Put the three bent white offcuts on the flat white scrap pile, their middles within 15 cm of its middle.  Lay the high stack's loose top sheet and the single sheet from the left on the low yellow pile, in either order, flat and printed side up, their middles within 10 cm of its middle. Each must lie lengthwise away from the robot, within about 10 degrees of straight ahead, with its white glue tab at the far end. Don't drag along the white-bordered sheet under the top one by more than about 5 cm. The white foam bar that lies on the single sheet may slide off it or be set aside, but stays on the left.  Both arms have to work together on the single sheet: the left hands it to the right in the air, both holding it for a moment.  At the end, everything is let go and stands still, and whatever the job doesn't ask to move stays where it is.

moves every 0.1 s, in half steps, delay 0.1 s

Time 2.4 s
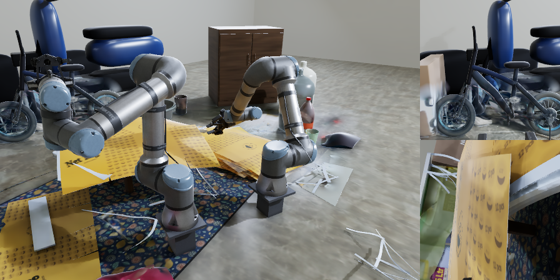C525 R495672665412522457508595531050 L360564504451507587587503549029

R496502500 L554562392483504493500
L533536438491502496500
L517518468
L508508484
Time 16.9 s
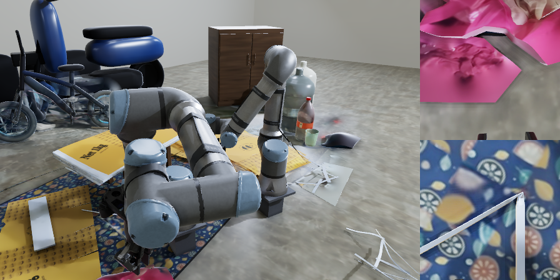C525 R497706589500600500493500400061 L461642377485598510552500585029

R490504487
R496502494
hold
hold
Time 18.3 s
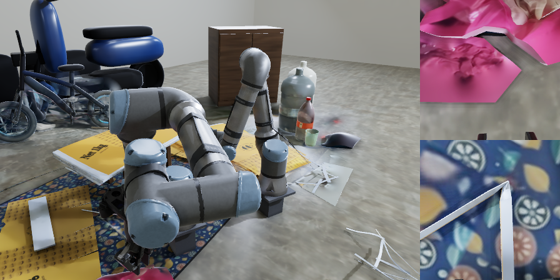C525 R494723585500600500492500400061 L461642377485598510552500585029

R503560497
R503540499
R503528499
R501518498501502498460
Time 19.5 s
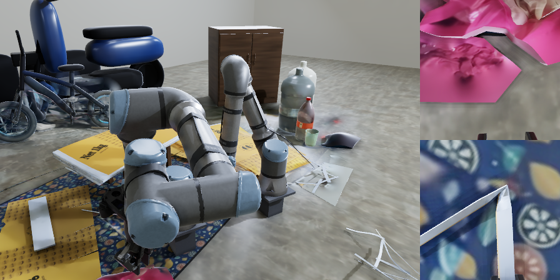C525 R494733585500600500491500400012 L461642377485598510552500585029

R500486500500500500488
R490484483500500500488
R477482465500500500488
R469478453
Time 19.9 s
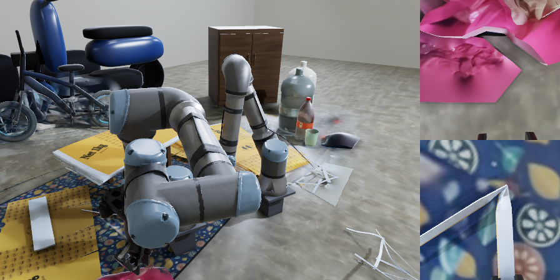C525 R494732584501600500491500400012 L461642377485598510552500585029

R466474446
R472440457
R480410468
R488418482
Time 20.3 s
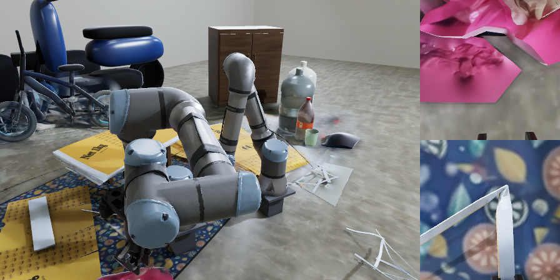C525 R490728578501600500491501400012 L461642377485598510552500585029

R495436491
R498460495
R499478497
R500488500
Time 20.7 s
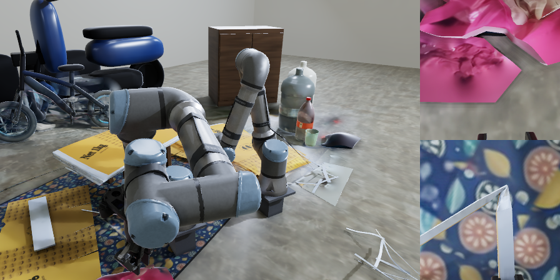C525 R490721577501600501491501400012 L461642377485598510552500585029

R500494500
hold
hold
hold
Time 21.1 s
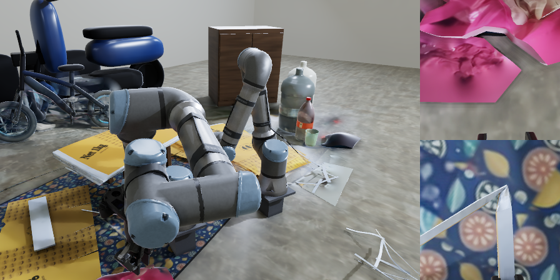C525 R490719577501600500491501400012 L461642377485598510552500585029

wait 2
R517448490
R532394478
R549344479500496500490
R560310483499494502490
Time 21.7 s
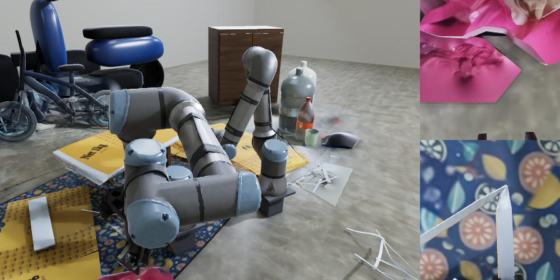C525 R491714576500600500491500400012 L461642377485598510552500585029

R573310516499494502490
R581318550
R598356599500500500490
R610390640500506500490
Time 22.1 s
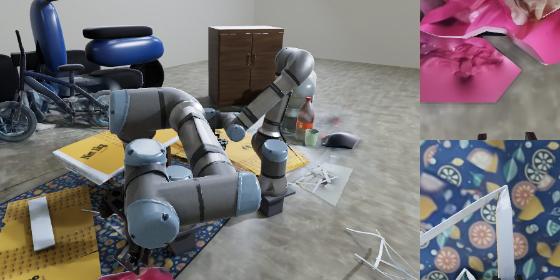C525 R498692577500600500493500400012 L461642377485598510552500585029

R623430663500510500490
R632458673500514500490
R645480671500516500490
R655494667498518499490
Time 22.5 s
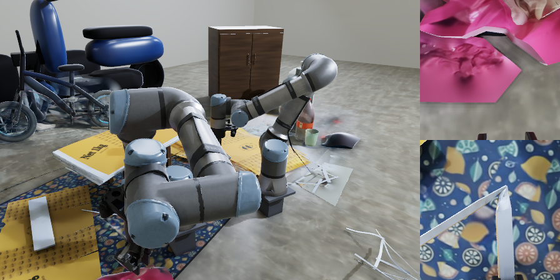C525 R512682595500600500490500401012 L461642377485598510552500585029

R671502654498520499490
R683506641500520500490
R696508623500520500490
R705508607500520500490
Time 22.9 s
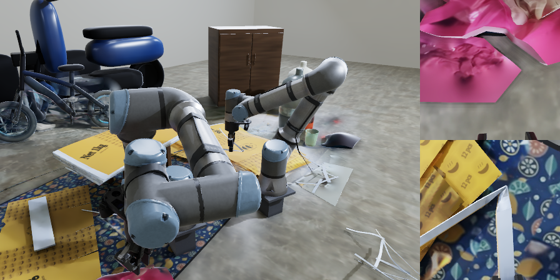C525 R532681615500600500482500402012 L461642377485598510552500585029

R716508584500520500490
R724508565500518500490
R732506540500518500490
R734504522498516499490
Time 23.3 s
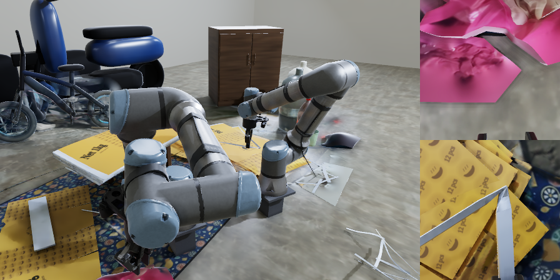C525 R557682627499600500474500403012 L461642377485598510552500585029

R735502499498514499490
R734502481498514499490
R733498461500512500490
R730498447500512500490
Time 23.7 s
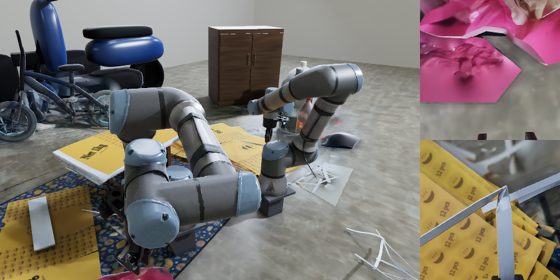C525 R588682628500600500467500405012 L461642377485598510552500585029

R727496433500510500490
R724496423500510500490
R720496413500508500490
R716496405500508500490
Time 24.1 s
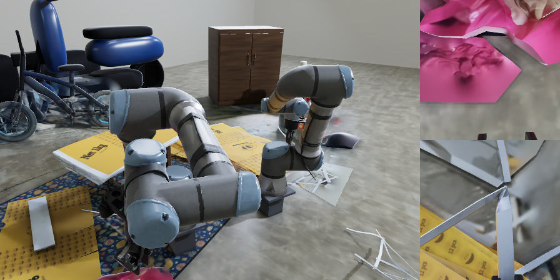C525 R613682621500600500464500407012 L461642377485598510552500585029

R714498395500510500490
R713502391500510500490
R708514387500514500490
R707526384500516500490
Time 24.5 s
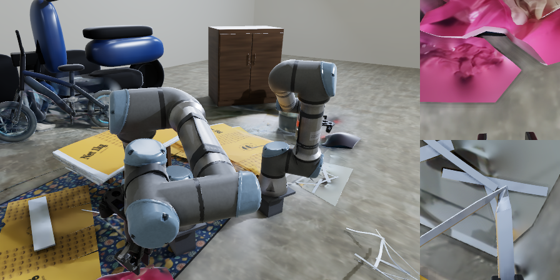C525 R638682610500600500460500408012 L461642377485598510552500585029

R698550387500520500490
R692572389500524500490
R671600400500526500490
R654622410500526500490
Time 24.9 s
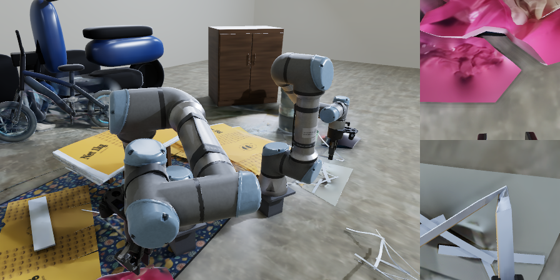C525 R662687597500600500453500412012 L461642377485598510552500585029

R616642430500522500490
R585656448500516500490
R552666467500510500490
R530674479500506500490
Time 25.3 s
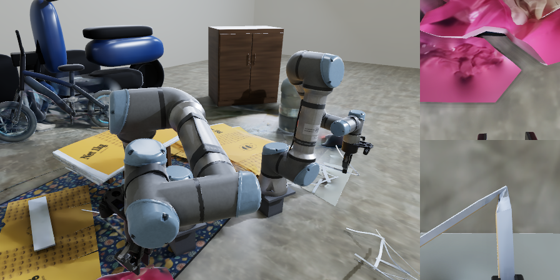C525 R678702588500600500445500417012 L461642377485598510552500585029

R513648488
R505620493
R500584496
R499558497
